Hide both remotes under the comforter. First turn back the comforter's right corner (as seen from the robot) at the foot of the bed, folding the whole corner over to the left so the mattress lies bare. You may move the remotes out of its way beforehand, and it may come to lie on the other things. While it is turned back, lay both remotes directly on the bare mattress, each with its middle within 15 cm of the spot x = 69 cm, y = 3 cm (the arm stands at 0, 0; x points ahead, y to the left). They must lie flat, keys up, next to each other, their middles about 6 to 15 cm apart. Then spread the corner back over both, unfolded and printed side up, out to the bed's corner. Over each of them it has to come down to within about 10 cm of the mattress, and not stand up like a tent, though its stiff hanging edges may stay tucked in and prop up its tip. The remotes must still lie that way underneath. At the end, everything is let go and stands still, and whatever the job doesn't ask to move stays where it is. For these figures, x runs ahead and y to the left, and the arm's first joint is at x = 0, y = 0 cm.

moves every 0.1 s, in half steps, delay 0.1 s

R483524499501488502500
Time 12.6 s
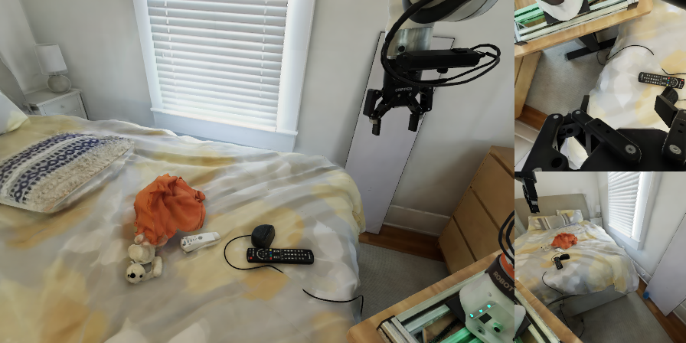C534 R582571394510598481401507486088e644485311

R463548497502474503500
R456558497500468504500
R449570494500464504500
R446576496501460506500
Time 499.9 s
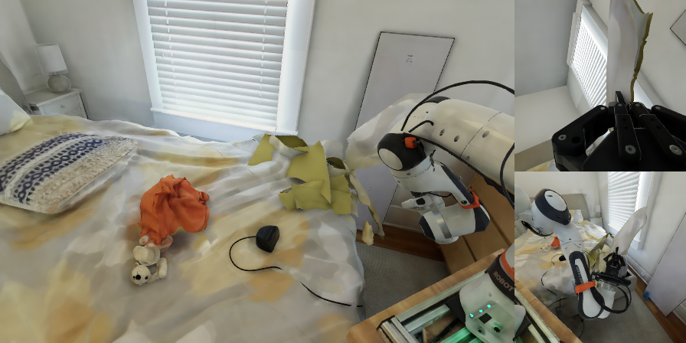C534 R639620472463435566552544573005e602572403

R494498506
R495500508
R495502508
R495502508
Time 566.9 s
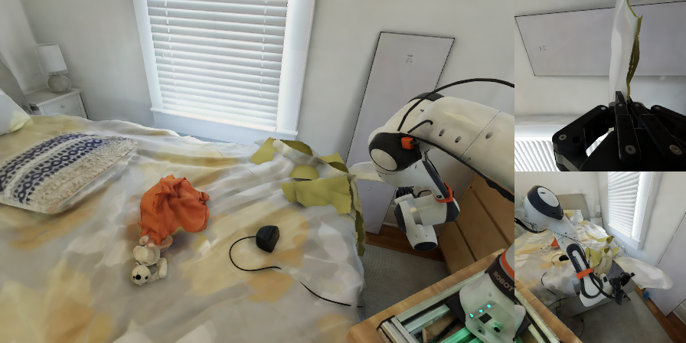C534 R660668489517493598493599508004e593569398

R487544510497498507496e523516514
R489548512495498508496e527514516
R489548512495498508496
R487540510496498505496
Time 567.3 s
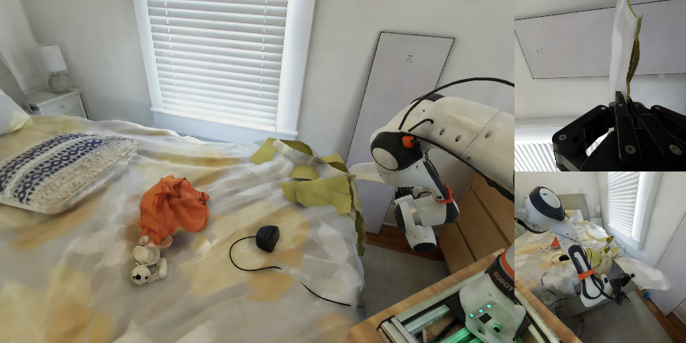C534 R661670489518494598489599508004e595569400

R485532507
R484526505
R484524505
R484524505
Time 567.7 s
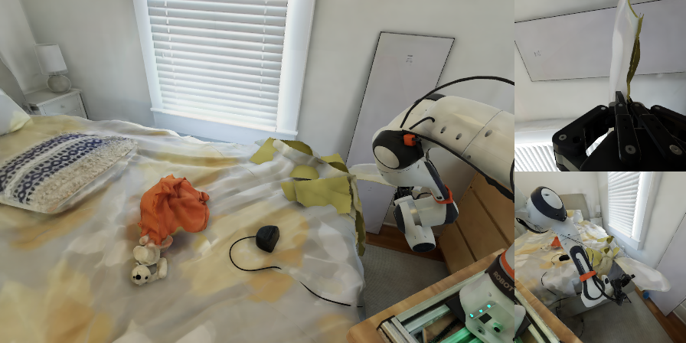C534 R661672490518495598487599507004e597570401

R484522505
R486520504
R486514504
R488508503
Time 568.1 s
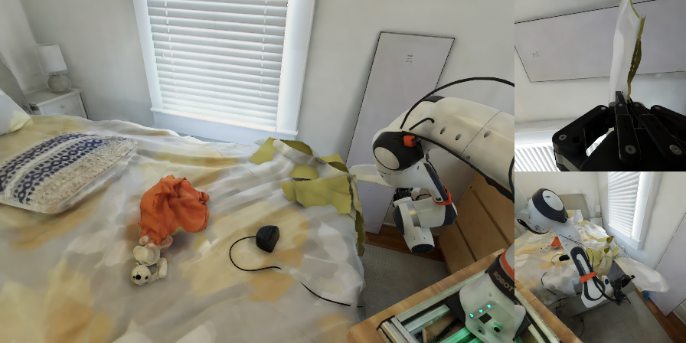C534 R661674490518495598486599507004e598571401

R489504505
R490500504
R492498505
R492498505
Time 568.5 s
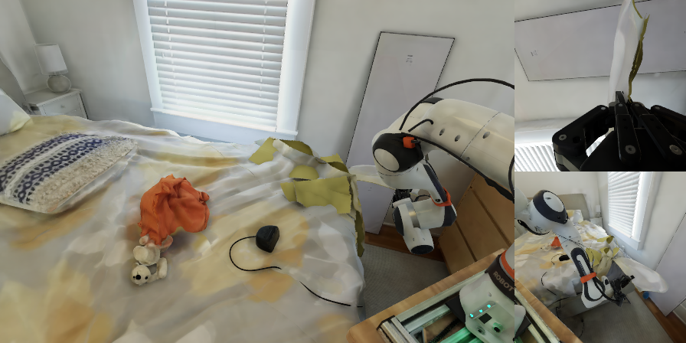C534 R660675490517496598487599507004e598572401

R492498505
R492496505
R492496505
R492494505
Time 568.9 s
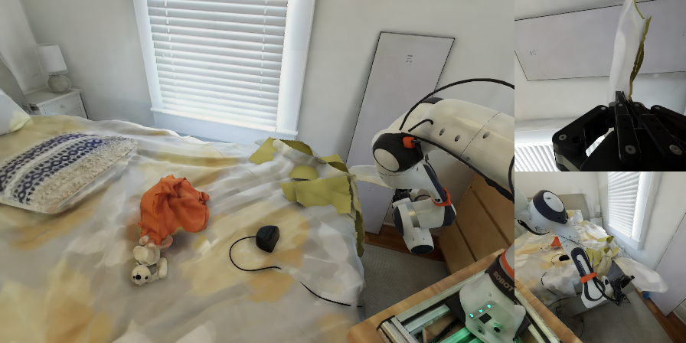C534 R660676490517496598487599506004e598572401

R493494504
R493494504
R489512509501500509496
R485530514500500519496
R484546520501500528496
R483556525502502534496
R485560528506502536496e555528524
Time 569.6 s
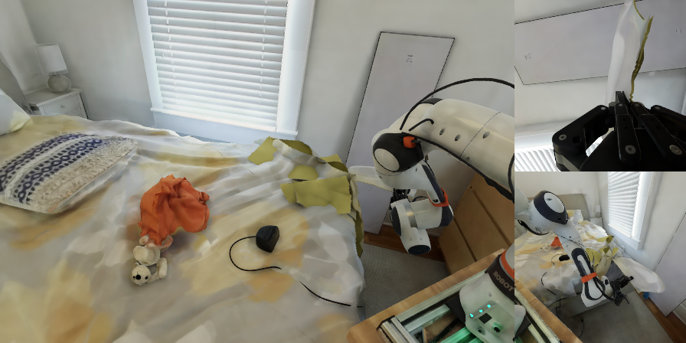C534 R658680490518499598481598504004e599572401

R487562532507502538496e561532526
R489562531506502539495
R490558532507502538495
R484556531506504539495
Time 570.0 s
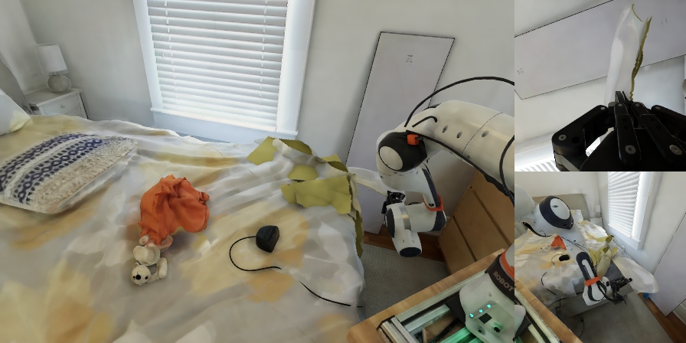C534 R656689493520503598466594504005e605575404

R479558527504504540495
R487542520505502530495
R487540517504502528495
R492538514504504528495
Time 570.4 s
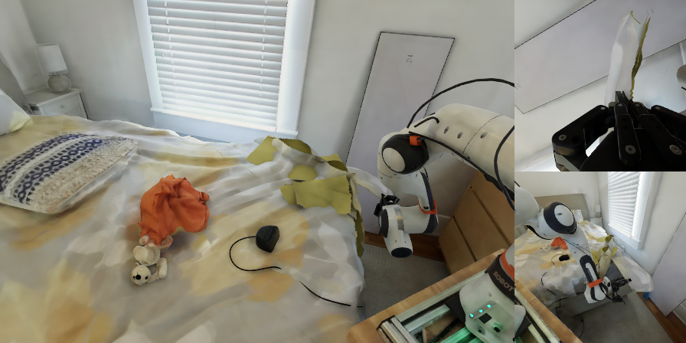C534 R652696496520505598452587505005e609579405

R493540511503504527495
R500532507502504522495
R503530505503504520495
R507528503502504518495
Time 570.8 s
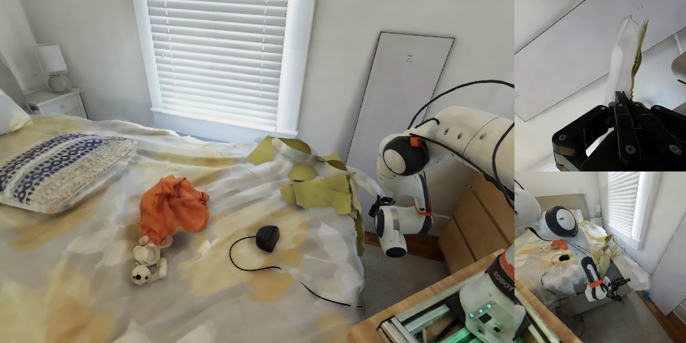C534 R649700498520507598444582506005e611581405

R508528502502504518495
R508528502502504518495
R510528501502504518495
R510528501502504518495
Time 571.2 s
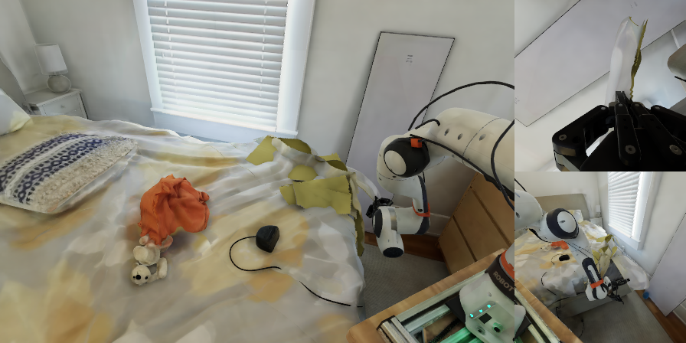C534 R647702499520508598439579506005e612582405

R513524499501504513495
R517520497500504512495
R520516494501504509495
R520514494501504509495
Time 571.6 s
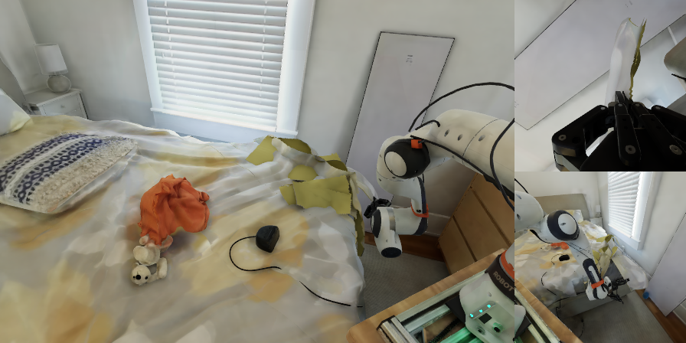C534 R646704500520509598436577506005e612583405

R522514493500504507495
R521514492500504507495
R521512492501504506495
R519508493501504506495
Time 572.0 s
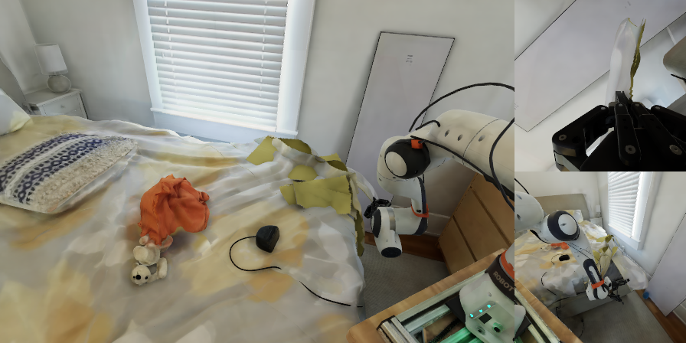C534 R646704500520509598435576506004e613584406

R515506493
R508502495
R504500495
R504500495
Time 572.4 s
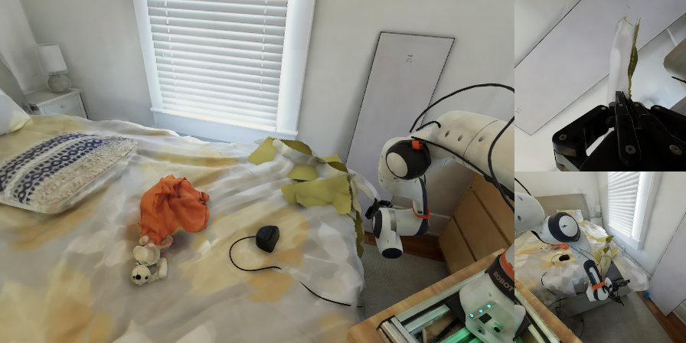C534 R648706499521509597433574507004e614585406

R502498496
R502498496
R502498496
R502498496
R502498496
R502498496
R501498497
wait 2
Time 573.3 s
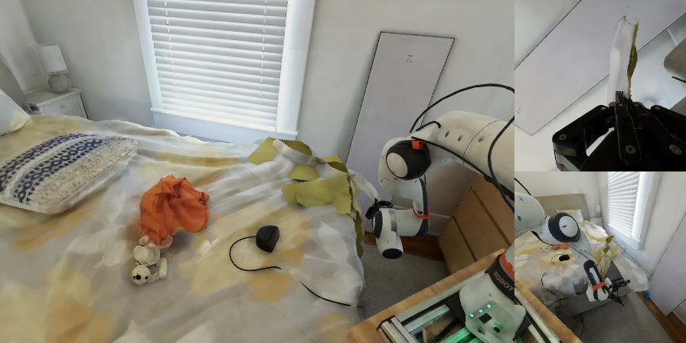C534 R648706499521509597433574507004e614585406

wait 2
R501498497499500498540
R501498497499500498540
R499498498499500498540
R500498500499500498540
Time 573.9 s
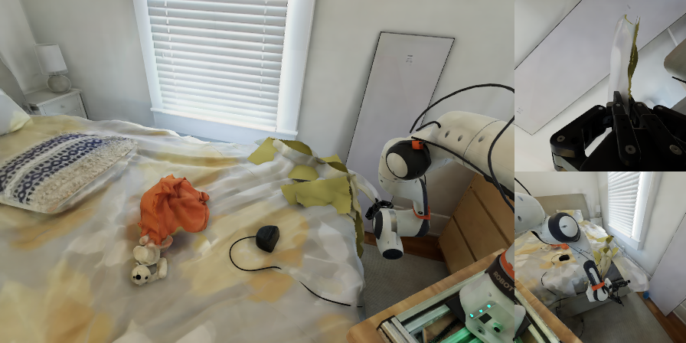C534 R648706499521509597433574507015e614585406

R499498503500500500540
R499496503500500500536
R499498503500500500526
R499498503500500500517
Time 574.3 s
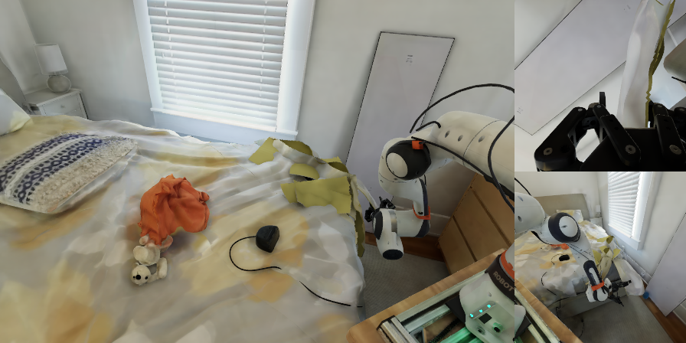C534 R648706498521509597433574507054e614585406

R499498503500500500507
hold
hold
hold
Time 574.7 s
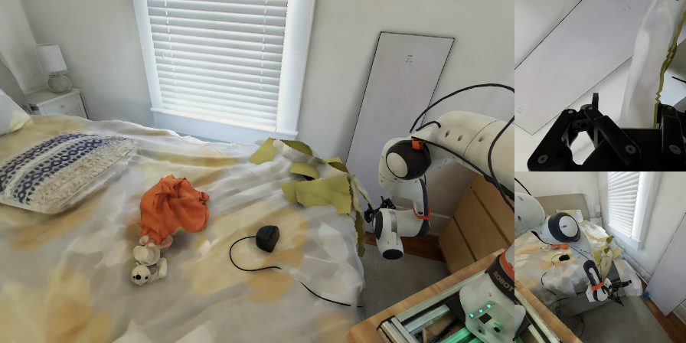C534 R648705499521509597433574507066e614585406

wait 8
R494504483
R486506466
R480508449
R474506436
R476498428
R478492424
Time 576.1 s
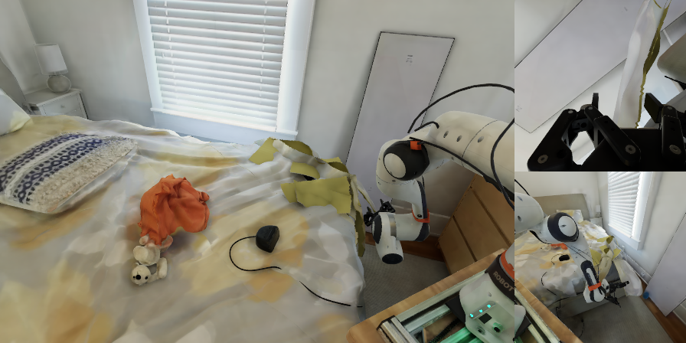C534 R645707493521510597434575506066e611584405

R498472421
R517452421e495446510
R548420430e507420519
R571398437
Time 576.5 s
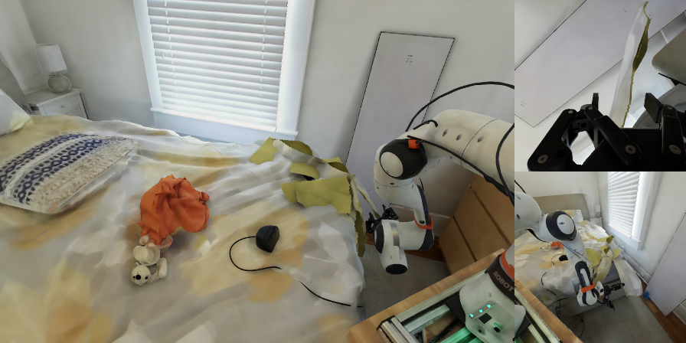C534 R645705482520508598435576507066e608582404

R567372453494502501492
R555356463486500500492
R524342478479498497483
R498334485472498496489
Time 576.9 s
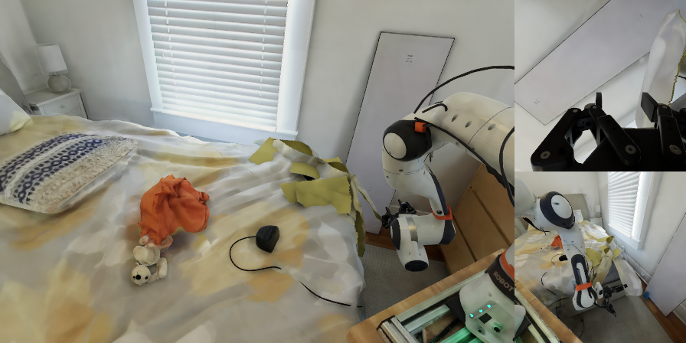C534 R657689476522509597438578507056e607567405

R480332487468498494480
R470332486467498492489
R470332486466496491480
R474334485468496490489e520284396
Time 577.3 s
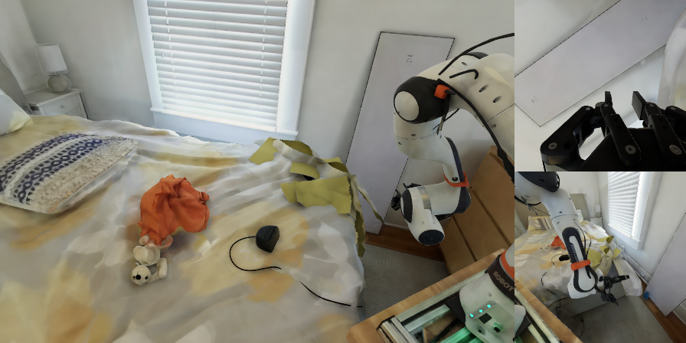C534 R657667477523521595441581497033e605540400

R479332485467496488479e539294381
R478332488468496487488
R475332490469494489479
R476330492471494487488
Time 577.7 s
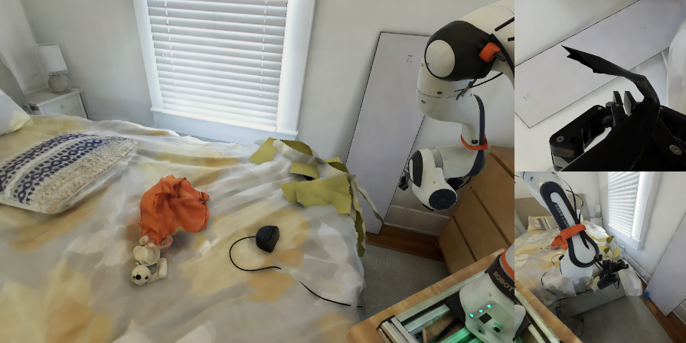C534 R655644476526535590446583484011e608513386

R484372493481494493490
R487416494491494496500
R494456494496494498500
R496482498498492497500
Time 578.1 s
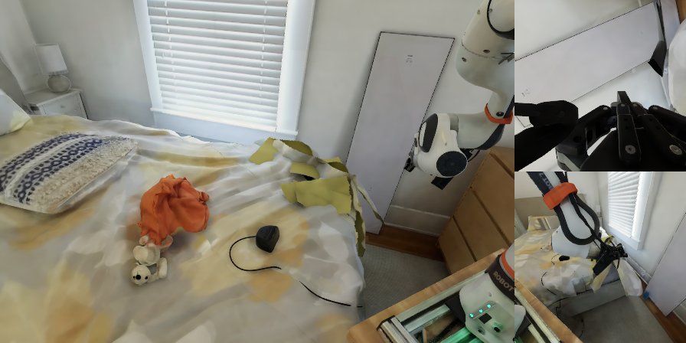C534 R653628475527543586448582475000e618496372

R499488506500492496500
R499488510501494494500
R500486512502496496500
R503486512
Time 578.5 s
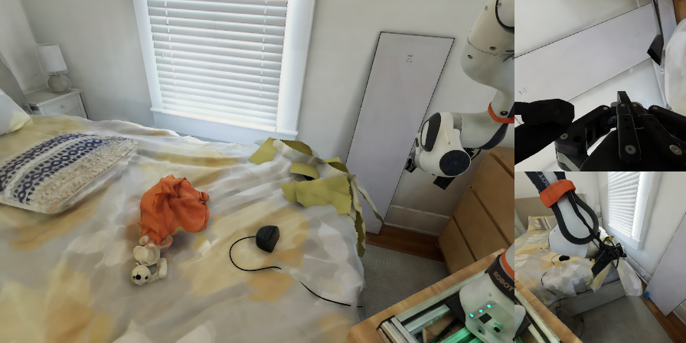C534 R652628474526544586450582473000e620495370

R502486511
R502490511
R501494506
hold
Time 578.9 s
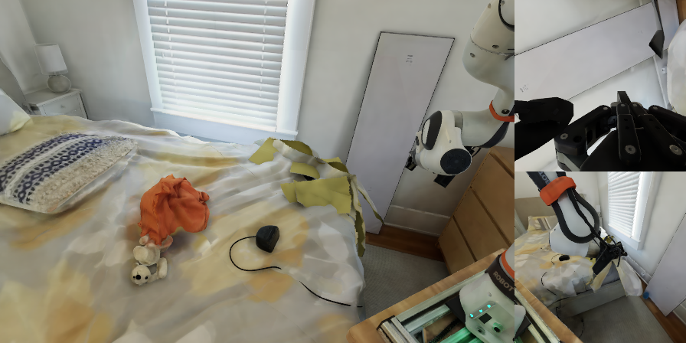C534 R652626475525543587451583473000e620495370

hold
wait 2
Re501500502
R503502498498504501500e501500502
R505504497499506503500e503500501
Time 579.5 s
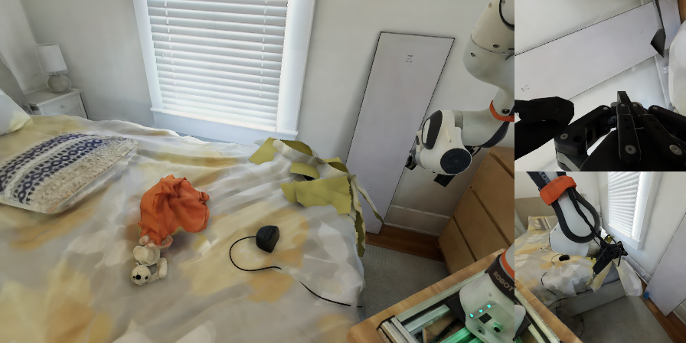C534 R652626475525543587451583474000e620495370

R508504495498512504500e503500501
R512506493499518506500e506498501
R514506489497524507500e507498500
R512508485496526509500e509496499
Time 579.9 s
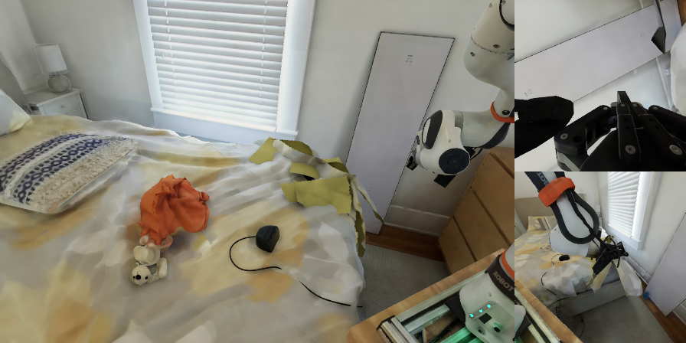C534 R654626475529542586449582477000e621495370

R513508483493530511500e512496497
R513510480492534514500e514494496
R511510476492536517500e516494495
R507512474491538520500e517494497
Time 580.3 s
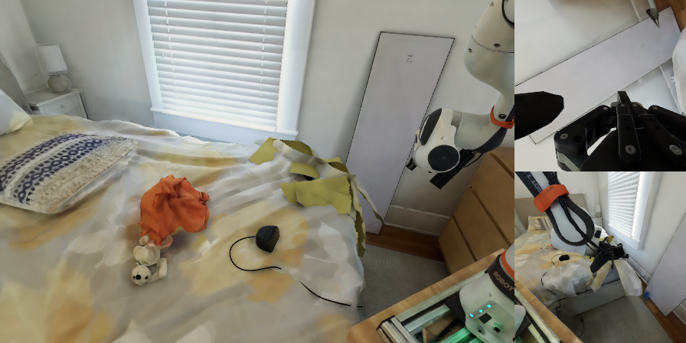C534 R657627473539545580442580484000e622494370

R502516473490540522500e518494496
R496516472490540525500e518494496
R489518471489542528500e518494496
R483518473490542530500e518494496
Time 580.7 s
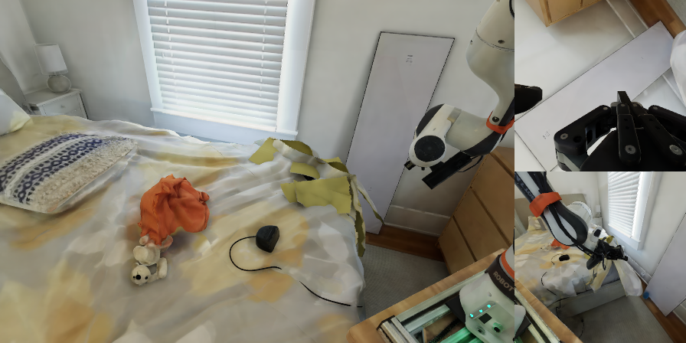C534 R658628469550552570432573494000e624494370

R476518473490542532500e518494496
R468516475490542537500e517494494
R461516479489542540500e517494494
R453512485490540541500e517494494
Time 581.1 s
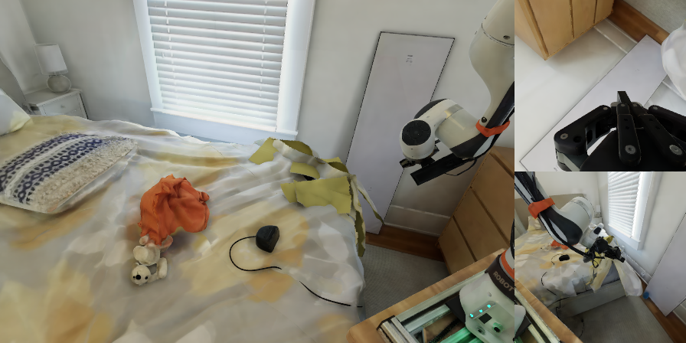C534 R656630465555562556422562507000e626493369

R446508489493540542500e517494494
R442506494494538544500e516494492
R436502500496538547500e515494493
R433496506499536548500e515494493
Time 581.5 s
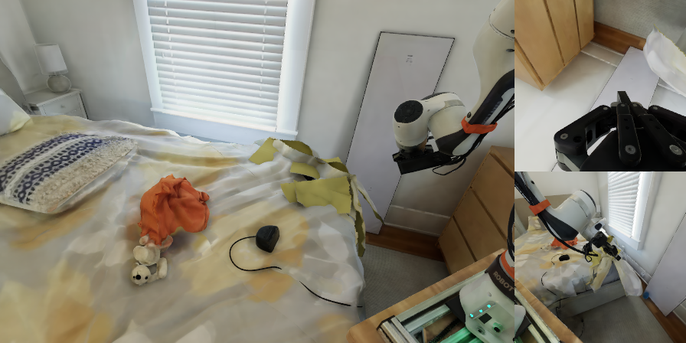C534 R649631464550575543414545523000e629492368

R432490512499536548500e515494493
R433486518501534547500e512496493
R434480522504534547500e510496494
R437476528505532546500e510496494
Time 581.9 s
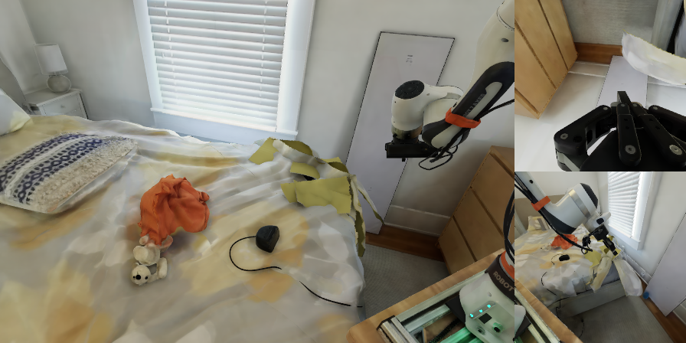C534 R640628467538585535411524539000e632491366

R440472533507532545500e508496495
R444468535507530545500e508496495
R450466536508528542500e507498496
R455464538508528540500e507498496
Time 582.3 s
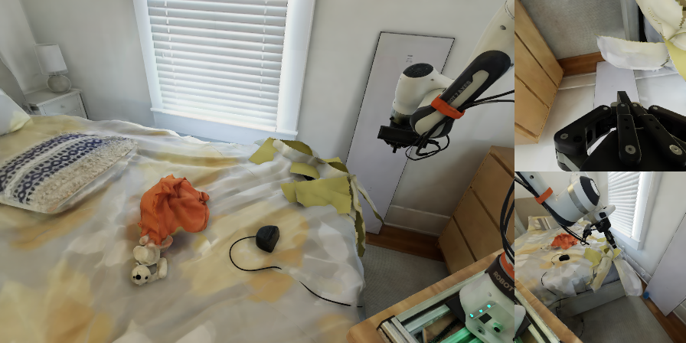C534 R632622473523591534415501553000e633490364

R460464537510528539500e505498497
R464466537511526536500e503498498
R470468535510524534500e502500499
R475470532509524530500e502500499
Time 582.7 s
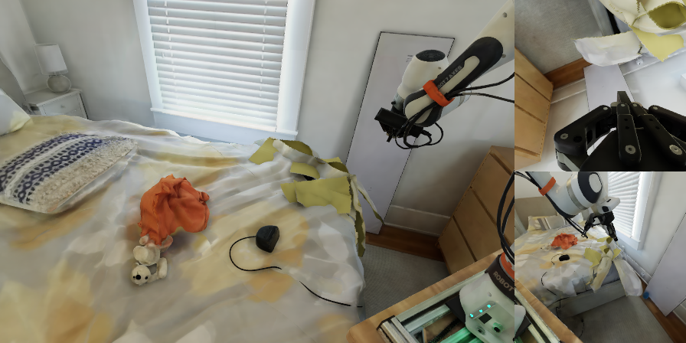C534 R627614479510592538424482562000e635489363

R479472530508522528500e502500499
R481474526509520525500e500500500
R483480522507518522500e500500500
R486486516506516520500e498500501
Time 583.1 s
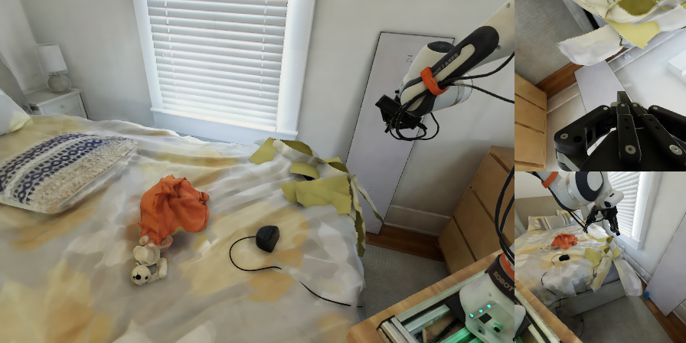C534 R626607485502590543433469568000e636488361

R487492513503514517500e498502504
R486496508501510513500e498502504
R487504506499508510500e497502507
R487508501498506508500e495502508
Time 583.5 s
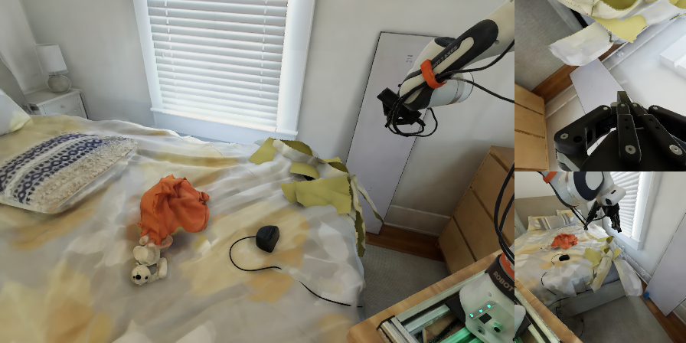C534 R626604487499589546439463570000e636488361

R487512499497506507500
R486514497499504506500
R486516497498504504500
R486516497498504504500
